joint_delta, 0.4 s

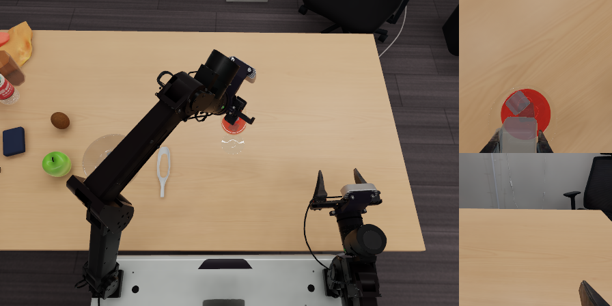R joints -1 1 0 1 -5 2, 248 -292 159, 100 7 -2, 7 -100 -3, 88. L joints -40 119 132 -68 -2 0, 402 -21 242, 44 -35 -83, -63 -78 0, 24. Camera -21 -3 904, 40 -1 -91, -1 -100 1

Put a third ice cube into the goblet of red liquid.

L502571553475502500490
